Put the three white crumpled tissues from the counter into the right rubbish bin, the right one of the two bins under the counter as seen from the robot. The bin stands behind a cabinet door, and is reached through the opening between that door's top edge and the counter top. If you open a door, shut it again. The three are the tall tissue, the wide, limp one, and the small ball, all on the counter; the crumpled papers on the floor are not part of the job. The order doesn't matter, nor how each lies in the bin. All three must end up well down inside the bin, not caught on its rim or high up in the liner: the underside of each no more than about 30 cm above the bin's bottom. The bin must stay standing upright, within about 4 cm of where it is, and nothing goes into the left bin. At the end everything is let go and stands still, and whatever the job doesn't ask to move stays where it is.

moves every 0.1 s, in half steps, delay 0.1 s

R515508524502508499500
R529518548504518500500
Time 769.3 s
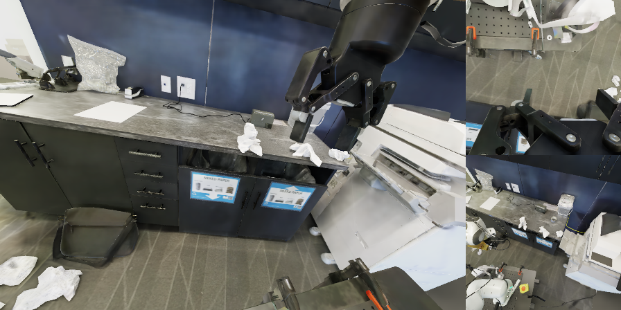C532 R531527297495597476403489477088e591437210

R544526571506526499500
R555532582508530498500
R557536585507530496500
R541528562505522497500
R538526561504522495500
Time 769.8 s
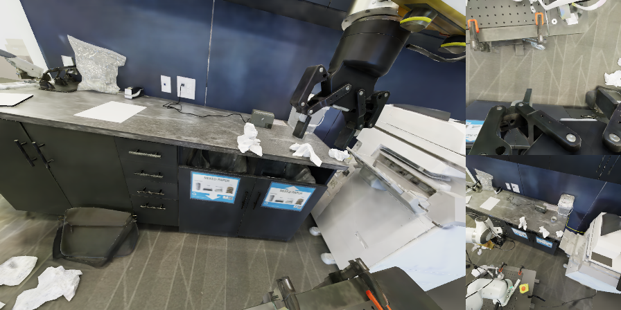C532 R539531309491598481401490490088e589436213

R541526566506524494500
R548526578508526493500
R539520563507520496500
R540520567506520494500
R543520572506520494500
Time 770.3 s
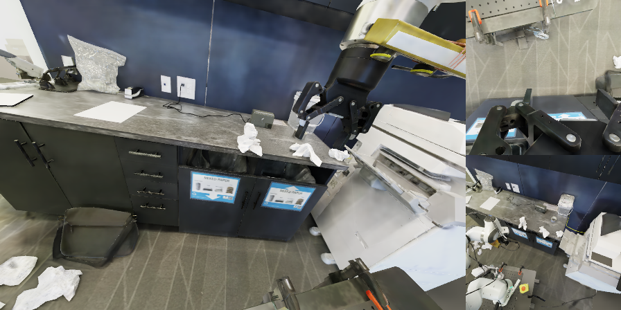C532 R546536320491599486400491503088e586434219

R548524583506522494500
R540520567504518495500
R542522571504518495500
R543522577506518494500
R548524586506520494500
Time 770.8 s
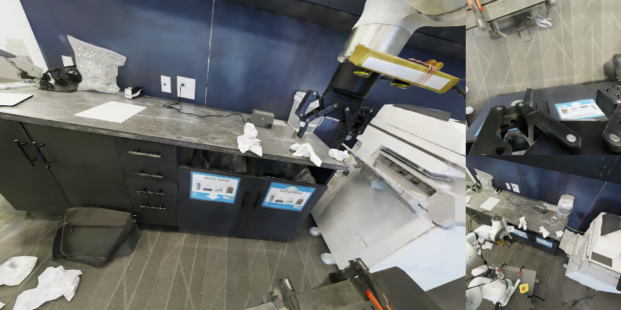C532 R553540332492599491401493513088e584433227

R538520568504516495500
R542522571504516495500
R544522576506516494500
R549524585505518493500
R540520567503514494500
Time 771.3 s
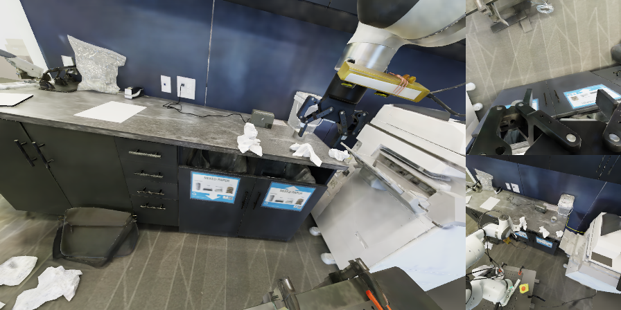C532 R561544344493600495403494522088e583433237

R542522571503514494500
R543524577506514494500
R549526585508516493500
R541520569504514495500
R543522570503514494500
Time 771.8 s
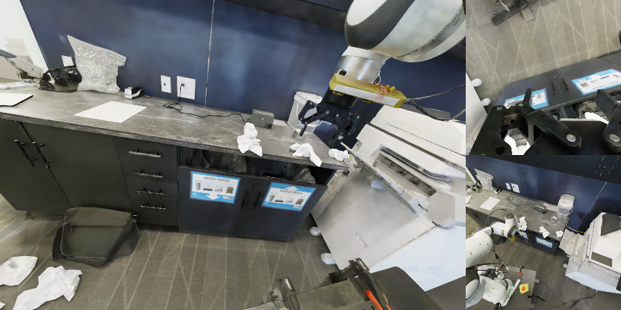C532 R568548356496600499405496530088e583434247

R544522576505514493500
R550526586507514492500
R541522569504512495500
R543524572504512495500
R547524577505512497500
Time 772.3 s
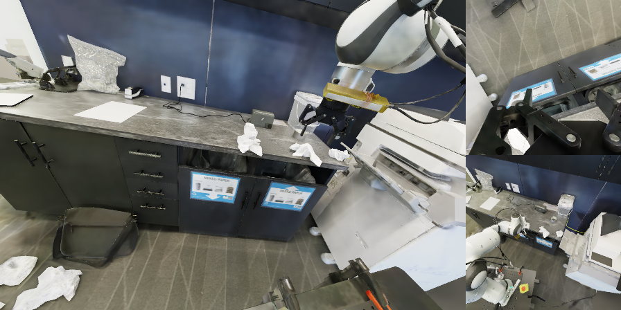C532 R576552367498600501407498537088e584436258

R552524585505512497500
R543520570503510498500
R544522574503510498500
R545524578505510497500
R550526586505510497500
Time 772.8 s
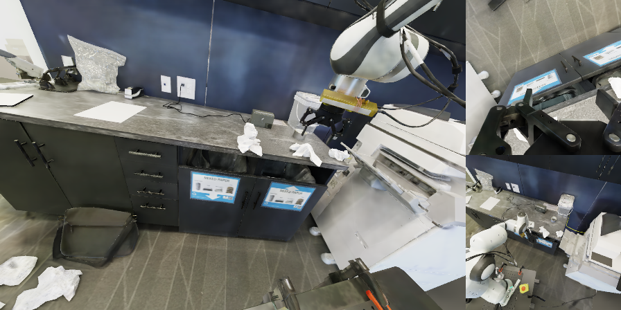C532 R583556379499600504409497542088e585440268

R542522571505508497500
R544524574505508497500
R545524578505508497500
R552524585505510497500
R543520570505508497500
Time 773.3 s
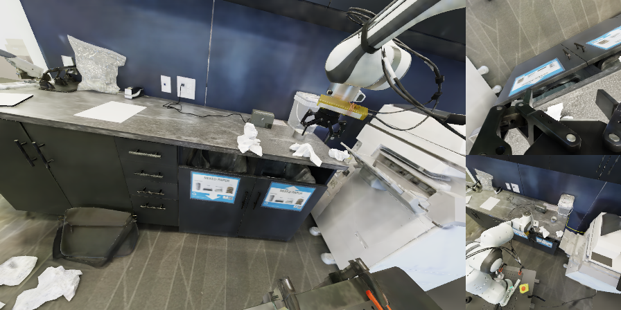C532 R590561391499600506411496546088e587445278

R545522573505508497500
R546524579506508499500
R551524588506508499500
R543520572504508500500
R541522573504508500500
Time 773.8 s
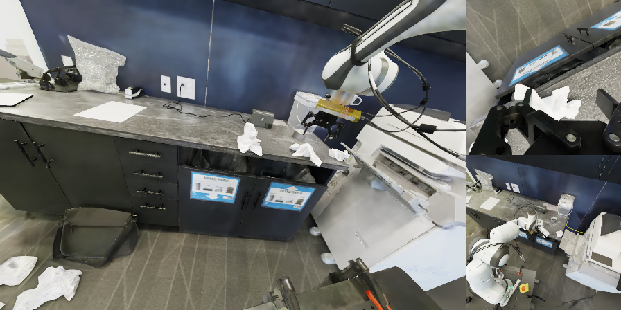C532 R599565403501600509413496550088e589451287

R537522571504506500500
R536520569504506500500
R533518564504506500500
R526512552503506501500
R522510543
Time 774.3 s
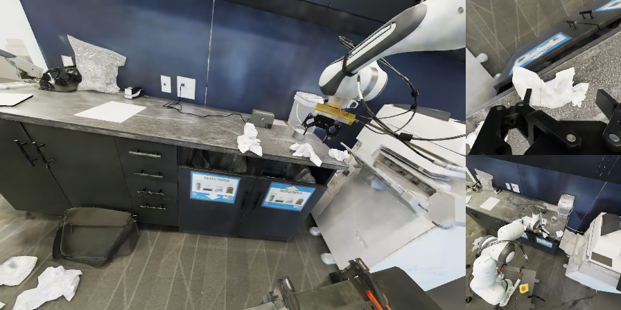C532 R605569414502599512415496552088e591459295

R518506536
R517504530
R514502524499504503500
R514502522
R513502520
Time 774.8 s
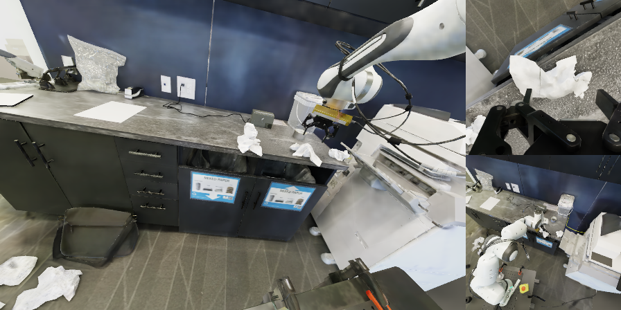C532 R608571419503599514415495553088e592464299

R512502518499504503500
R510502515
R508500510
R504498507
R502496503
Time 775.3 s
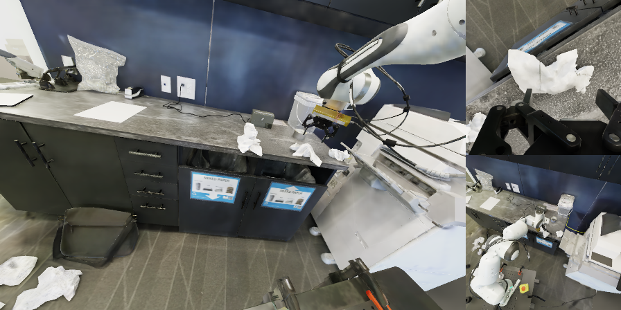C532 R610572422503599514416495554088e592466301

R503496501
R502496499
hold
hold
hold
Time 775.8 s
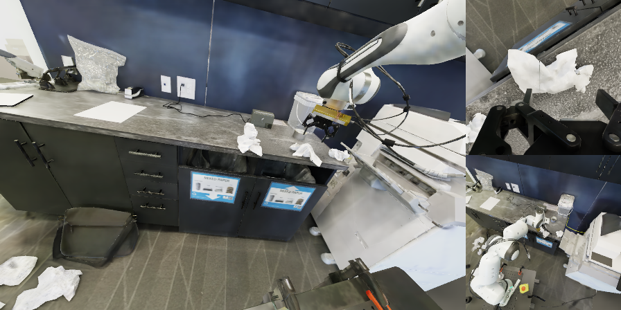C532 R610571422502599514416494554088e592466301

hold
hold
hold
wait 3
R503522505
R503544510
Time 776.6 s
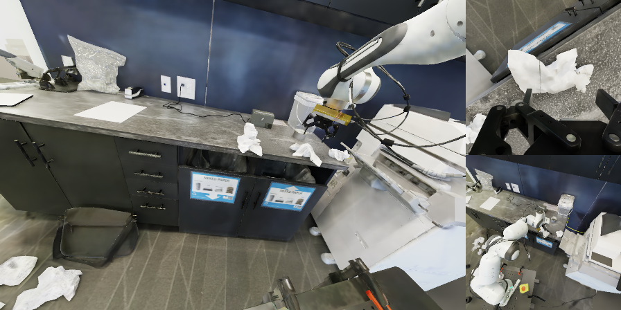C532 R610572422502599513417494555088e592467302

R505564513
R505576518
R505572522
R505564522
R504550520506498499500
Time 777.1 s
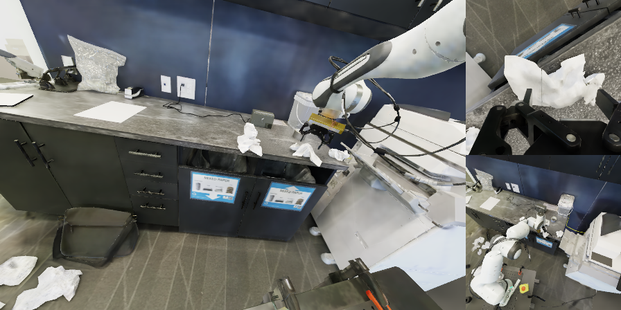C532 R610583422502599511417495555088e593472305

R504540520506498499500
R503522517506500499460
R503510514504500500460
R502502512504500500460
R501498511504500500460
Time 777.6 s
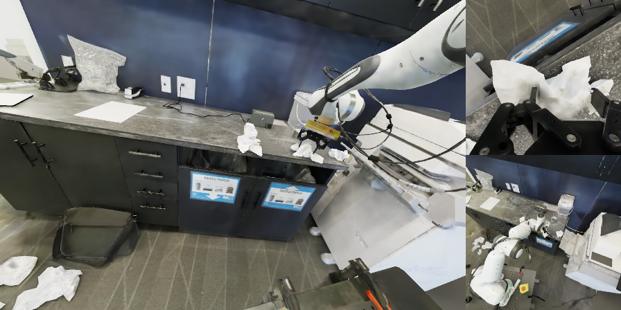C532 R611589424502599511416495554075e593477308

R502500508504500500460
R500508500503500501460
R497516495501500502460
R497514495501498502460
R497514495501498502460
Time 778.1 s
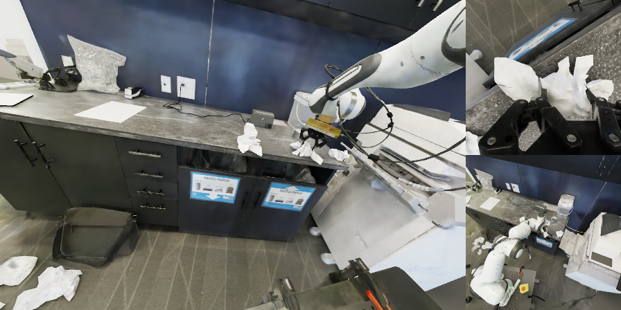C532 R611587426502599513416494555051e593477308

R497514495
R495514496
R495514496
R495514496
R496500493
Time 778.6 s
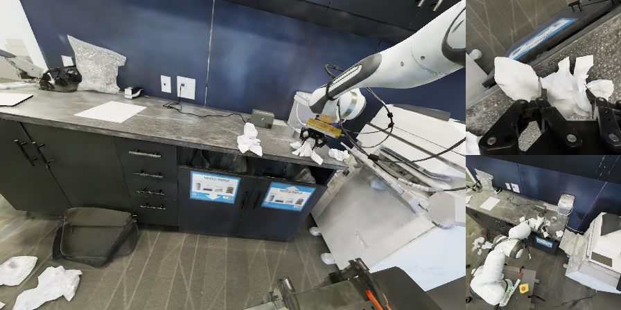C532 R611587426502599513416494554051e593477308

R495484491
R496458489
R497432486
R496414484
R496404480
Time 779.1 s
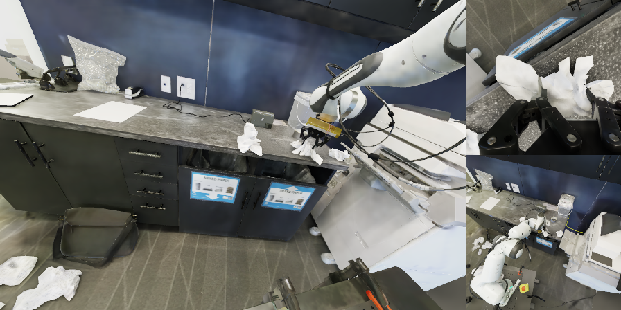C532 R611585426502599514416494554050e593476307

R496422477
R495444475
R496464477
R496476480
R497478481
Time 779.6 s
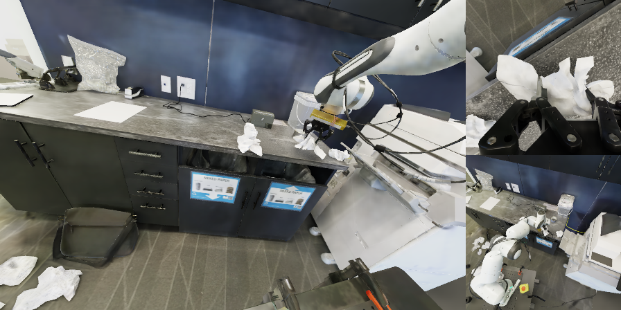C532 R611577426502599515416493554050e593471305

R497474483
R497474486497500499460
R498478488500500500462
R498488492500500500463
R500498496499500498463
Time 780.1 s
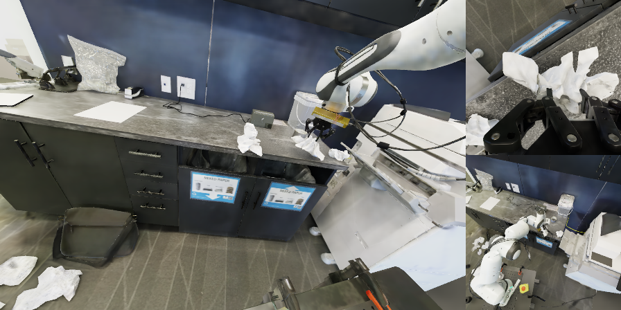C532 R611574424501599514416494554038e593469303

R500504500
R502506503
R503506505
R503504505
R502504508
R502504508
R502504508
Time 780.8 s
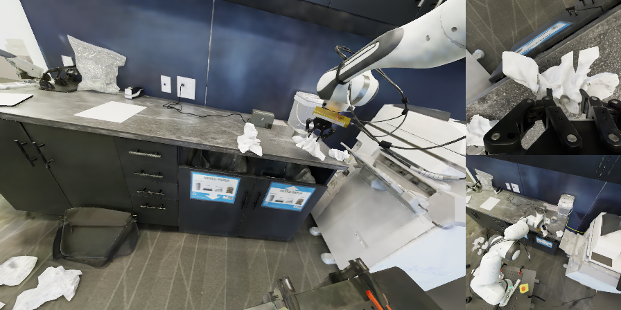C532 R611574423501599513416494554038e593468302

R504504507
R504504507
R504502507
R504500507
R503500505
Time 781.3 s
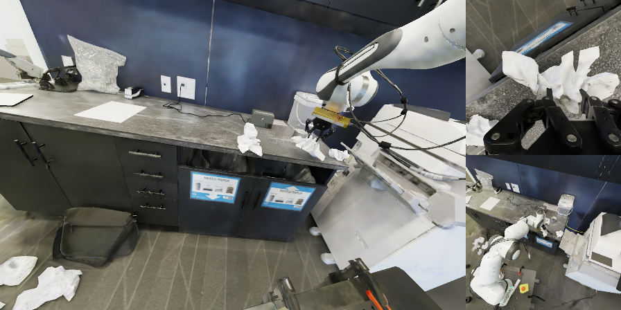C532 R611574423502599513416494553037e593469303

R502500503
hold
hold
hold
hold
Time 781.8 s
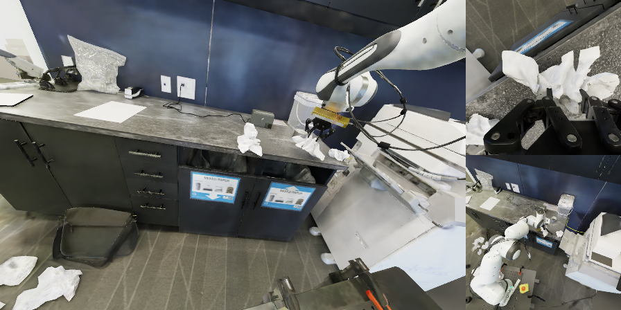C532 R611574424502599514416494554037e593469303

hold
hold
hold
hold
hold
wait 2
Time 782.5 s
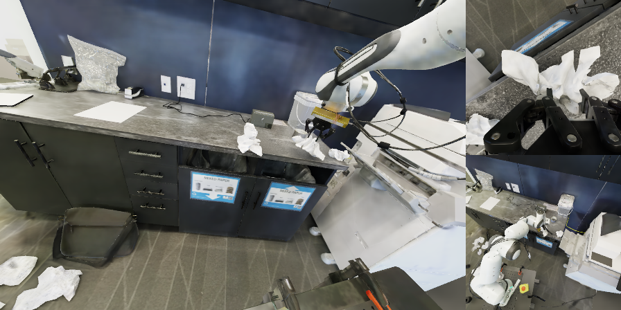C532 R611574424502599513416494554037e593469303

hold
hold
hold
hold
hold
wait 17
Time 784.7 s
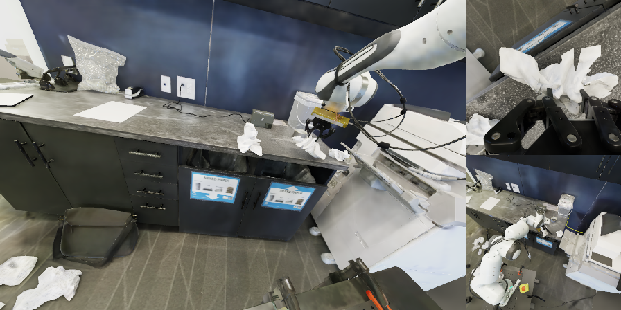C532 R611574424502599513416494554037e593469303

hold
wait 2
R500498500501500502468
R500498500501500502469
R500498500501500502469
R500498500501500502469
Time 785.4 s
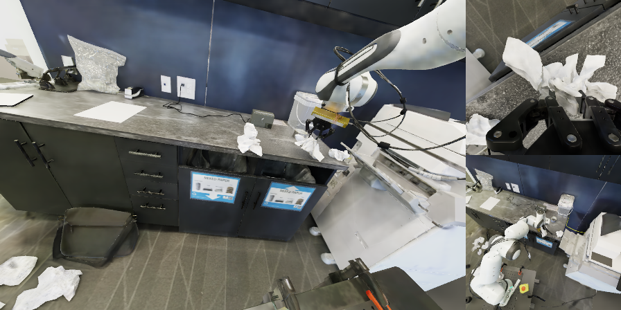C532 R611574424502599513416494554031e593469303

hold
R498498480504496500490
R499498462511494499490
R497496442516488496490
R495494425518484495490
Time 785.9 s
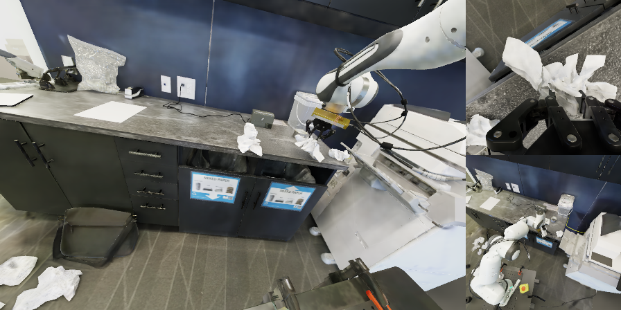C532 R611575422502599516416494553031e592467301

R493490410519482494490
R493488401521480493490
R492486395523480492490
R492486390522478490490
R490490387524476489490
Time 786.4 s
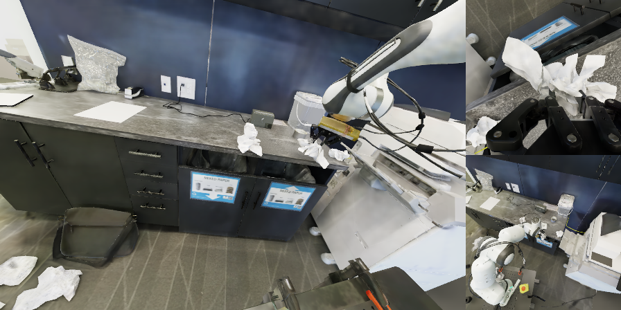C532 R611575409504596528411491545031e592455291

R489494385526476485490
R489510389530474483490
R487524395530472481490
R491524418524476485490
R493540442523476483490
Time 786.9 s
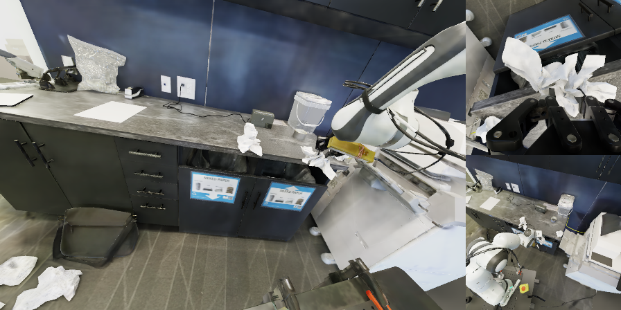C532 R609578391507589544406492532031e591448282

R497554465523476483490
R500566479524476482490
R497588495522476481490
R498600508522478481490
R497596520520480482490
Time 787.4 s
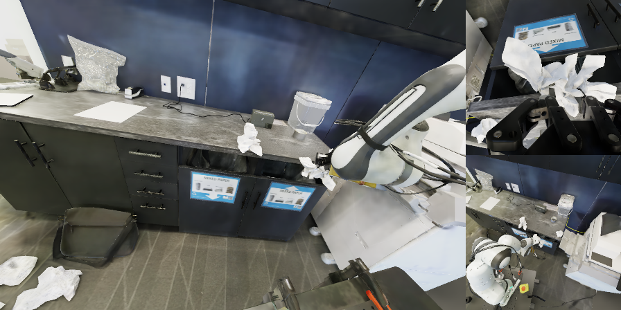C532 R608588382509582556402497520031e592453288

R500598532518480483490
R501600543518482483490
R503582546516484484490
R503584555517486486490
R503584563517486486490
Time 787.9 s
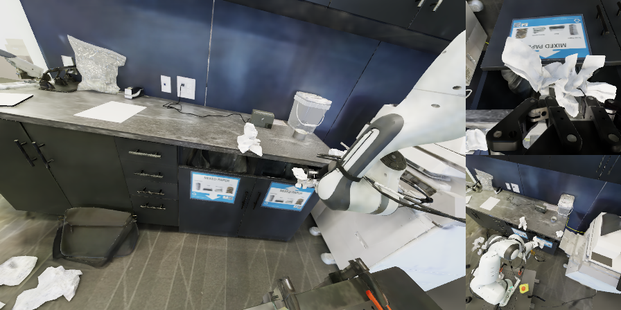C532 R607604383509576564401503511031e591469303

R503568558516488487490
R502566570517490489490
R502564581518490488490
R502550574517492489490
R505540587521494488490
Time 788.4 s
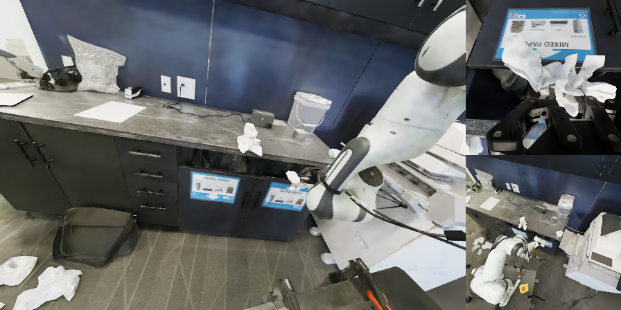C532 R607614390509572569400506507031e591483311

R504530598526494490490
R504522585525494491490e502588524
R504516589529496491490
R505512591534496490490
R503518599539498492490
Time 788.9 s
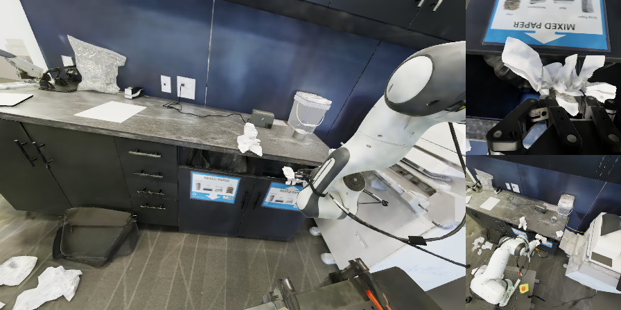C532 R607618405509562578401509505031e591497315

R502526602543500495490
R501542596541500496490
R501554589538500495490
R503554579536500494490
R506550572534500495490
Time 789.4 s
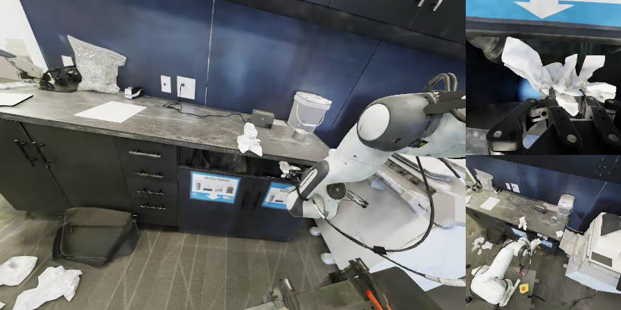C532 R607622420510547588401509506031e590516317

R506538568532500496490
R507530567531500494490
R508526564522500495490
R509528557514500492490
R508526551508500493490
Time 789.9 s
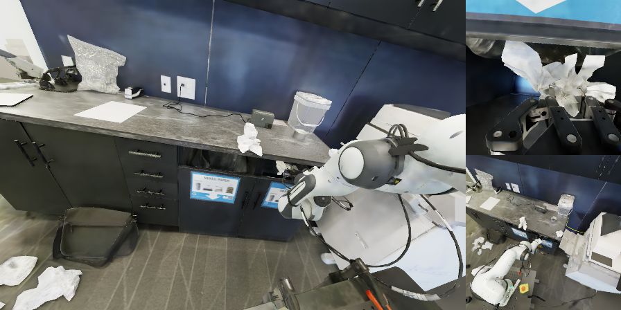C532 R606628431509536593401509506031e591536314

R507522542505500493490
R508516530503502494490
R507516521502502495490
R507518517499500494490
R507520517495500496490
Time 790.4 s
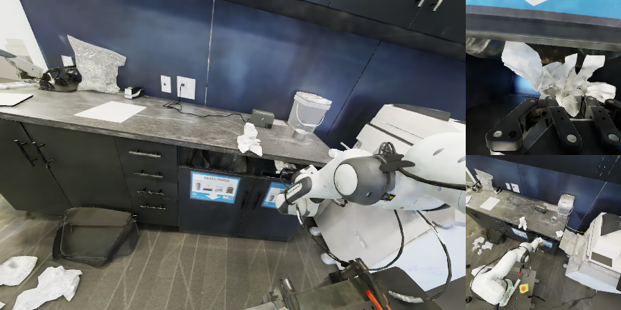C532 R607631437509535593401511506031e591544311

R507520517494500494490
R507518517494500494490
R505516513497500495490
R506514506497500495540
R505514502500500496540
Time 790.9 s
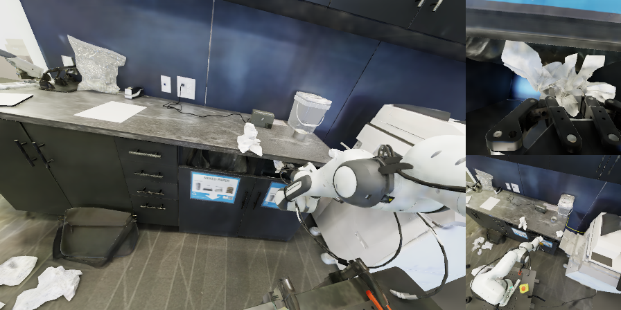C532 R607632441509539592401511505031e591546311

R505514497500500496540
R505514497500500496540
R505512497500500496540
R505510497501500497531
R504506500501500497523
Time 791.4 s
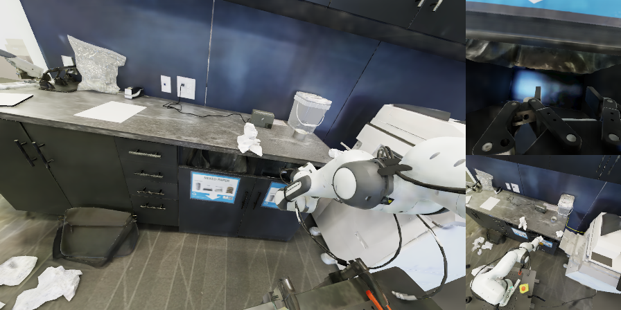C532 R607633441510540591401513505070e591547310

R503502501502500499514
R501500502502500499505
hold
hold
hold
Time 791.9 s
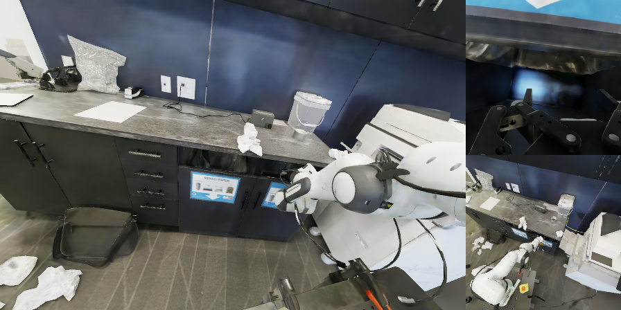C532 R607634440510539592401514505088e591549309

hold
hold
hold
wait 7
R495500478
R490498457497498499500
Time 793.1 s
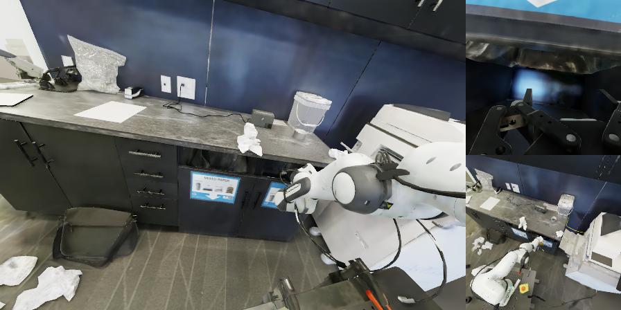C532 R607634441510538592401514505088e591548310

R483494436495496496500
R476486424494496494500
R472476417489494492500
R470468414486492492500
R472460408483492489500
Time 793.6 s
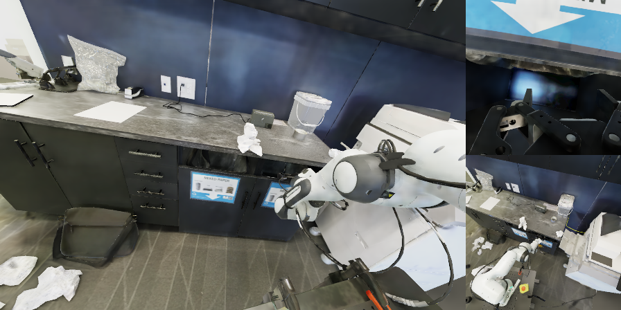C532 R605636432509539592401516503088e590543312

R471454402480490488500
R470446397477488483500
R469440394474484482500
R463430392471480477500
R460422392469476474500
